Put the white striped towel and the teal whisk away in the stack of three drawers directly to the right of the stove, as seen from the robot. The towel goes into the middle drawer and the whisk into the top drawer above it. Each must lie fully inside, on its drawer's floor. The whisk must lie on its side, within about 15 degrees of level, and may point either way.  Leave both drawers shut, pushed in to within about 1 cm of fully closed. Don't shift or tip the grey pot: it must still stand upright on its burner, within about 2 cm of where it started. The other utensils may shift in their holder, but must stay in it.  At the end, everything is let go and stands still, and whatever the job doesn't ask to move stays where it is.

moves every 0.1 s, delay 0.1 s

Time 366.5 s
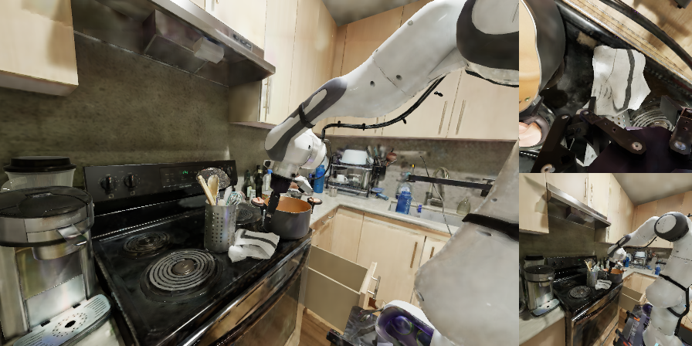C509 R511571410476597505484501401088e579461312

R488545502
R490543501
R491540501
R493538500
R494535499
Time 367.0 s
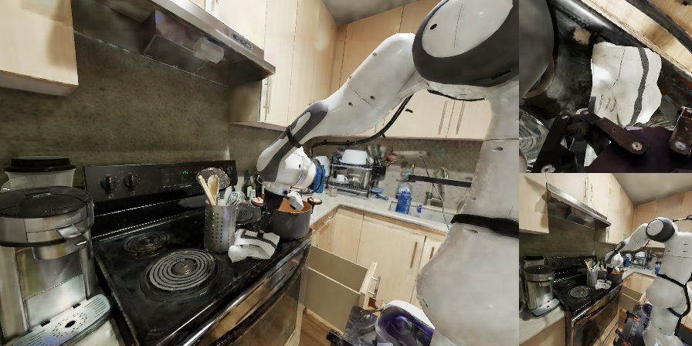C509 R506587412475597504485501401088e575463323

R495531499
R496526499
R498517498
R499515498
R499516498
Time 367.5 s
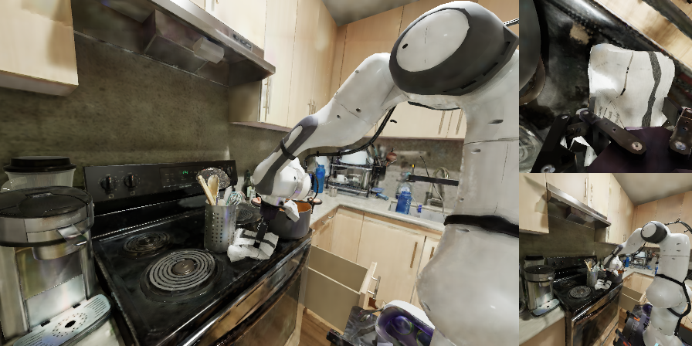C509 R504595412475597505485501401088e572465329

R499519498
R499521497
R499524497
R499526496
R499527495
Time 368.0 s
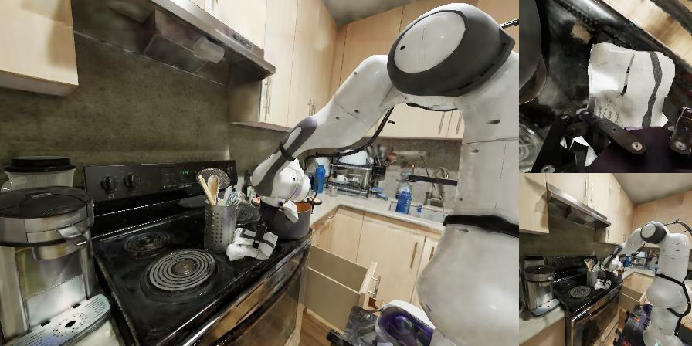C509 R503596413475597506485502401088e572466330

R499526494
R500526494497499499500
R500525493497499499500
R501525493497499499500
R501525493497499499500
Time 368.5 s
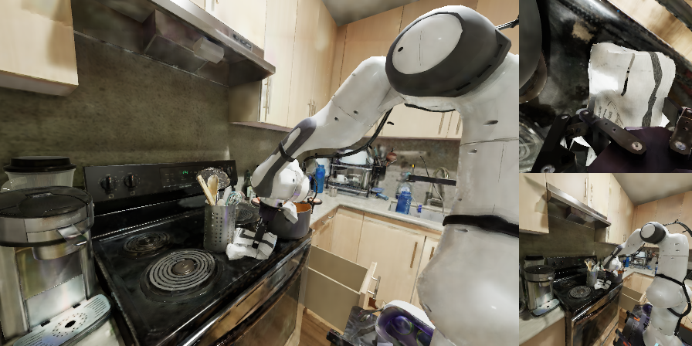C509 R503596413475596507485503401088e572466331

R501525493497499499500
R501525493497499499500
R501525493497499499500
R501525493497499499500
R501525493497499499500
R501525493497499499500
R501525493497499498500
R501525493497499498500
R501525493497499499500
R501525493497499499500
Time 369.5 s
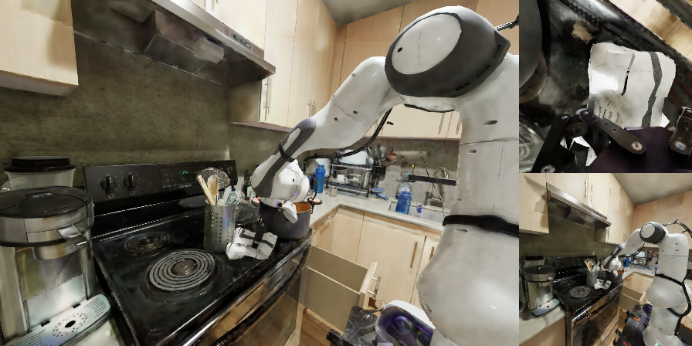C509 R502596413475597507485503401088e572466331

R502525493497499499500
R502525493497499499500
R502525492497499499500
R502525492497499499460
R502525492497499499460
R502525492497499499460
R503527491497500498460
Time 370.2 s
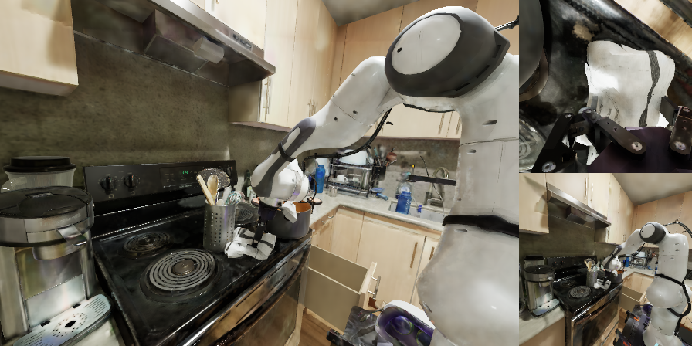C509 R501595414474596507485504401075e572466331

R505529489496500498460
R509533487495500498460
R512539483494499497460e494507517
R512541482493499497460
R513541481493499496460e494507517
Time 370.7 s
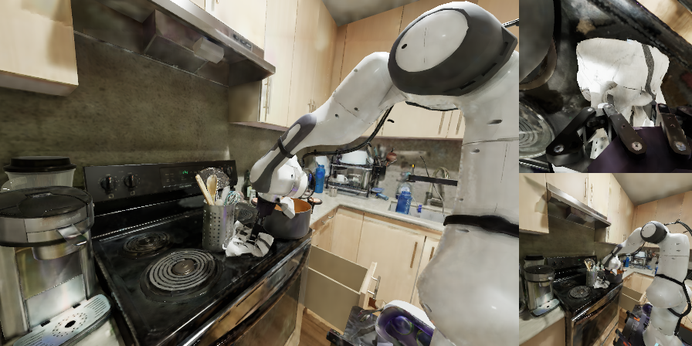C509 R500592416473596510485506401044e572466330

R513540481493499496460
R513540481493499496490
R513540481493499496490
R513540481493499496490
R513540481493499496490
R516529481493499496490
R519517480493499496490
R522506479493499496490
R525495479493499496490
R530481477493499497490
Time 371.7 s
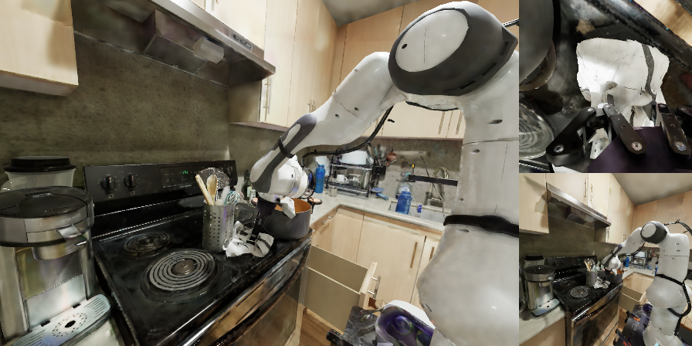C509 R500591416473596509485505401044e572465329

R532469477495499497490
R535457476497499498490
R538449474
R541445472
R541443472
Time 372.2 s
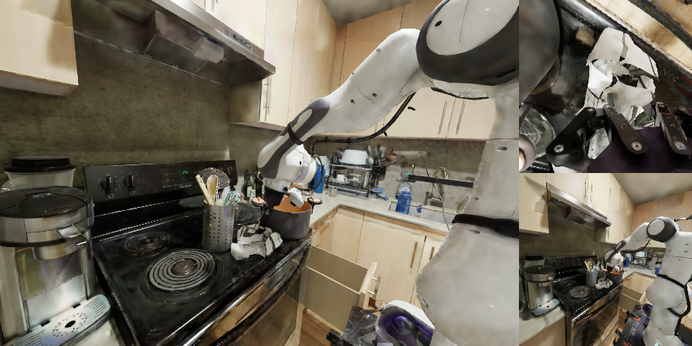C509 R509579412476597505484502401044e577462318

R540443472
R538444472
R529460476
R521477481
R514491484
